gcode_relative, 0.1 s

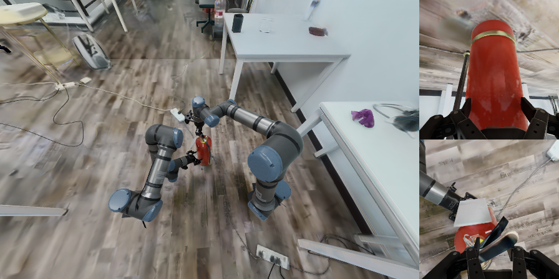R 451 8 468, 0 0 -100, 96 -29 0, 50. L 378 24 193, 47 -72 -51, 84 54 0, 88. Camera -108 -2 1287, 51 -6 -86, -7 -100 3

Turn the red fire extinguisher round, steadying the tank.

T1 G91 G1 X-1.2 Y1.7 Z0.2 A0.0 B0.0 C2.2 S49.6
T2 G91 G1 X-1.5 Y-0.9 Z-0.1 A-0.1 B0.0 C1.9 S87.6
